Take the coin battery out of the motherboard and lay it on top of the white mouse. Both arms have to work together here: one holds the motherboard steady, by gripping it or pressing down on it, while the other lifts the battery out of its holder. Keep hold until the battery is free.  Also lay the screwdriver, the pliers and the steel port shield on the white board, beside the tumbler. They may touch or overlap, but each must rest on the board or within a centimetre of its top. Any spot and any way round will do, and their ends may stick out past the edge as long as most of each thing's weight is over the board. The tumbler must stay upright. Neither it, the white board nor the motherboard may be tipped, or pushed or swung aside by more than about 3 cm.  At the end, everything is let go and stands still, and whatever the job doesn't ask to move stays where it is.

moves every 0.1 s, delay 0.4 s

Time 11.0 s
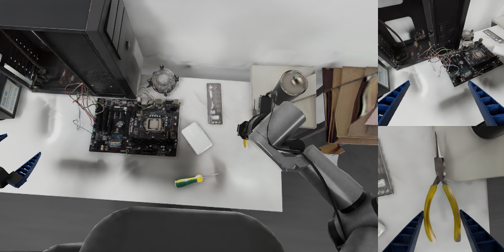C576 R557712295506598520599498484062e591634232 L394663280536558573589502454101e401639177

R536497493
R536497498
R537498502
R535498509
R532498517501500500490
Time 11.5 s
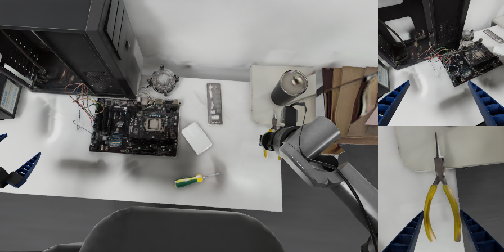C576 R573712287504598519599499484062e601627221 L394663280536558573589502454101e401639177

R530496522
R526496526
R523496530
R518496533
R515498531
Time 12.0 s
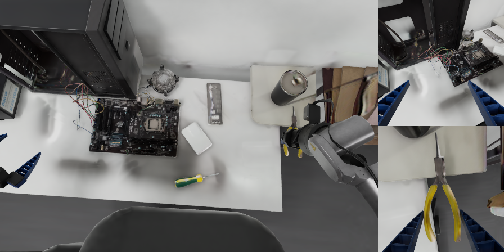C576 R590712291504598520599500484062e604622220 L394663280536558573589502454101e401639177

R511499528
R508499523
R506498519501500501490
R503498513
R500502508
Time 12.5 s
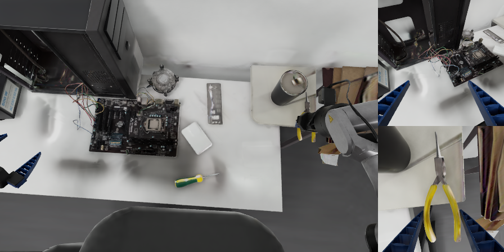C576 R602712304504598520599499484062e601623229 L394663280536558573589502454101e401639177

R498505506
R498506504
R499503504
R499503504
R499503504
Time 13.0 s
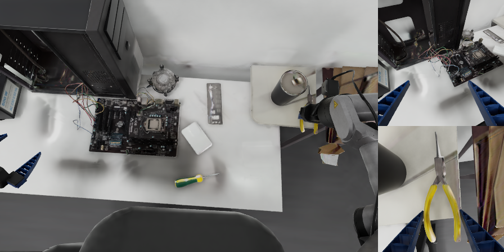C576 R605714310503598520599500483062e597624236 L394663280536558573589502454101e401639177

R499503503
R499501503
R499500503
R499499503
R499499502500499500514
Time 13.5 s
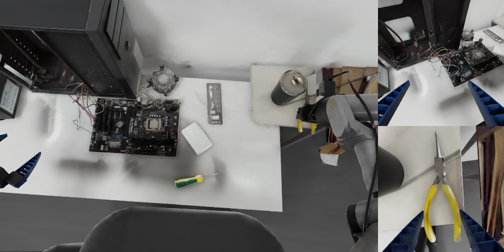C576 R605717311503598520598501483062e595625237 L394663280536558573589502454101e401639177

R499499501500499500514
R499499501500499500513
R498498501
R498498501
hold
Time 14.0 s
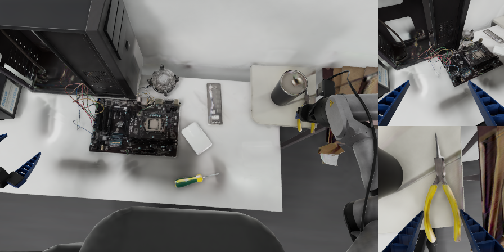C576 R605718312503598520599501483068e594626238 L394663280536558573589502454101e401639177

hold
hold
hold
hold
hold
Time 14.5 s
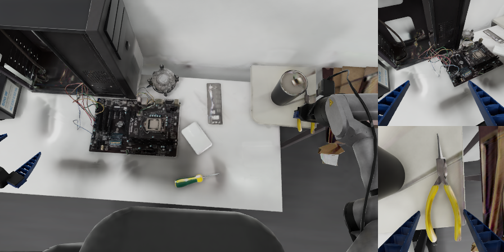C576 R604717312503598520599501484075e595625238 L394663280536558573589502454101e401639177

R500488497
R500476495
R490481488501499500500
R479493479501498500500
R477501475500497500500
R475501479500497499500
R471501481501497499500
R467502481501496500500
R481502487
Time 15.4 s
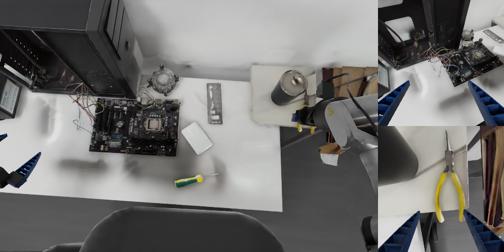C576 R599711306502598521599501485075e600623231 L394663280536558573589502454101e401639177

R479502492
R472502494500498500500
R461503493501496501500
R477501496
R476501499
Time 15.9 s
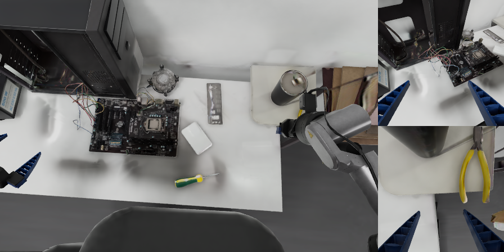C576 R586711298503597522599500488075e602624225 L394663280536558573589502454101e401639177

R470502503500499500500
R459501505501497501500
R475500504
R476500506501498500500
R471501509501498500500
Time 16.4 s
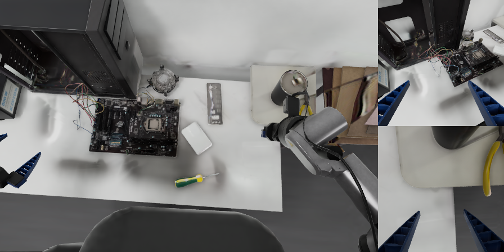C576 R573712297502597523600500491075e599628226 L394663280536558573589502454101e401639177

R461501512501497501500
R479500508
R478500510
R474501513500499500500e483503520
R463501517e477504524
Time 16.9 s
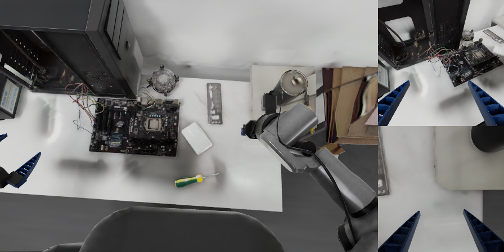C576 R557713300501597524600500495075e592633231 L394663280536558573589502454101e401639177

R479500512
R479500512501498500500
R476501515
R470500517
R479499514501499500500
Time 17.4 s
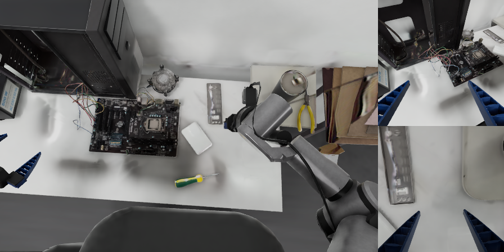C576 R545713305500597524600501497075e584635240 L394663280536558573589502454101e401639177

R484500511
R486501510
R487500509500499500500
R490499508
R492500506
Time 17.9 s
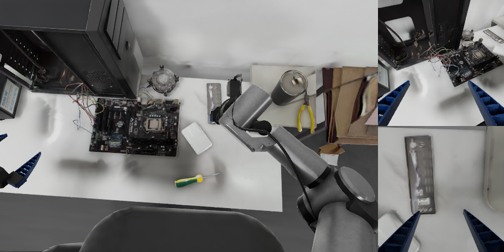C576 R534714312500597525600500498075e575637246 L394663280536558573589502454101e401639177

R493500505
R494500504
R494500505501499500500
R494500504
R495500504e498495506
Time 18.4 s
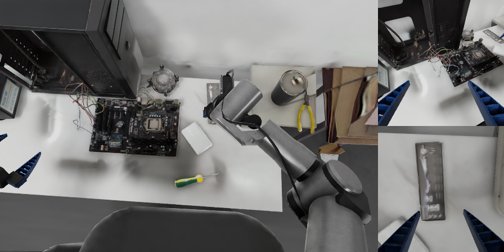C576 R529714315500597525600500499075e570637250 L394663280536558573589502454101e401639177

R496499504e499495506
R499499503
hold
hold
hold
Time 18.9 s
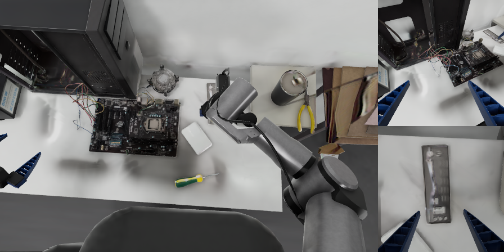C576 R527714316500597525600500500075e568636251 L394663280536558573589502454101e401639177

R496506502
R493510503500499501500
R494510502
R497508501
R499508501
R500507500
R501507500
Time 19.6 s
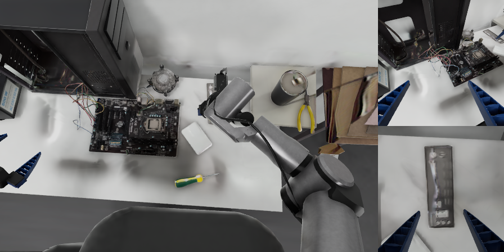C576 R525717318499597526600501500075e566636252 L394663280536558573589502454101e401639177

R501506500
R501506499
R500505499
R500505499
R500504500
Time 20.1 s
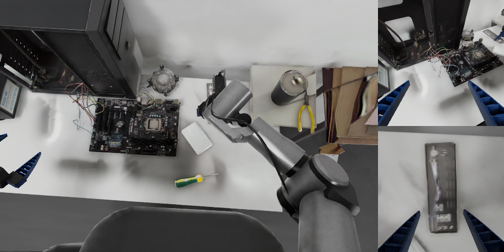C576 R524720318499597526600501500075e565637252 L394663280536558573589502454101e401639177

R501502500500499499460
R501501499500499499460
R500501499500500500460
R499501499500500500460
R500501499500500500460
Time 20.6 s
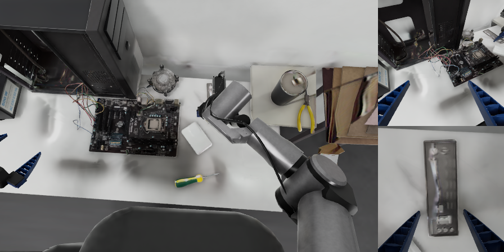C576 R524722318499597526600501500069e564637252 L394663280536558573589502454101e401639177

R500501499500500500460
hold
hold
hold
hold
